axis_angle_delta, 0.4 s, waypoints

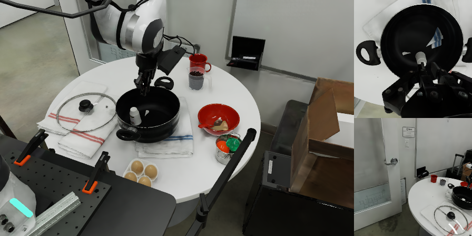R 547 -63 179, 0 13 -99, -100 4 0, 18. Camera -128 -437 753, 69 25 -68, 35 -94 1

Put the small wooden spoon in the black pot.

position: 3.3 -15.0 -0.5; rotation: -0.11 -0.07 0.99 29.8; gripper: 0.0
